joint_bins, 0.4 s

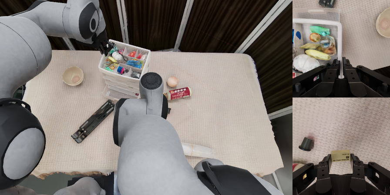R joints 109 23 -75 -151 42 152 122, 381 -78 66, 4 -4 -100, -17 98 -4, 38. L joints -6 17 -5 -105 1 121 145, 617 136 223, -1 0 -100, 37 93 -1, 5. Camera 133 -35 842, 36 -2 -93, -5 -100 1

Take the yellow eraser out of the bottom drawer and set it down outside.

90 138 171 133 154 137 105 0 128 128 128 128 128 128 128 0
